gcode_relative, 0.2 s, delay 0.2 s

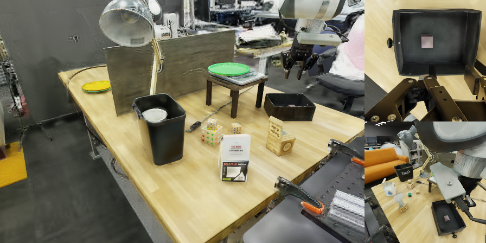R 473 -324 167, 7 4 -100, 65 75 8, 42. Camera 18 564 476, 70 -51 -49, -60 -80 -2

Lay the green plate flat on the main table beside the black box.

G91 G1 X35.2 Y28.0 Z12.8 A5.4 B-5.5 C-3.9 S41.6
